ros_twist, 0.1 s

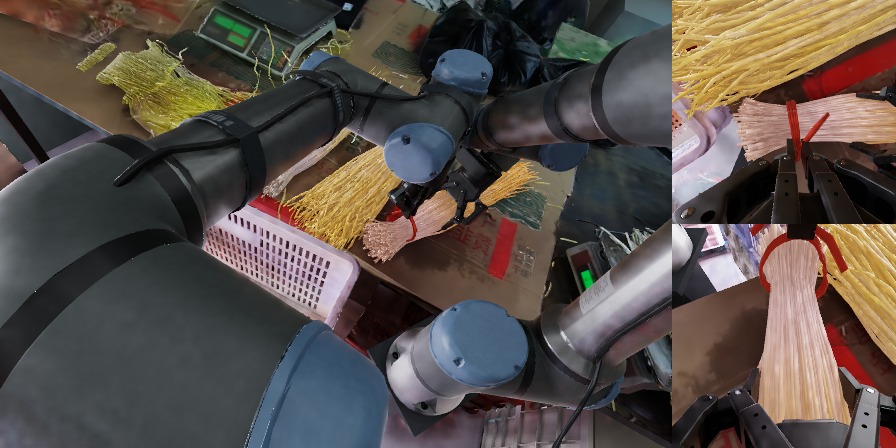R 274 -518 39, -5 59 -81, 100 8 -1, 78. L 267 -411 123, -7 -7 -100, 8 -100 6, 9. Camera 9 1 690, 42 -38 -83, -46 -87 17

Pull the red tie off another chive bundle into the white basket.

right_twist: {linear: {x: -0.001, y: 0.000, z: 0.058}, angular: {x: 0.05, y: -0.03, z: 0.00}}
right_gripper: {position: 0.088}
left_twist: {linear: {x: 0.000, y: 0.003, z: 0.054}, angular: {x: 0.00, y: 0.00, z: 0.00}}
left_gripper: {position: 0.000}
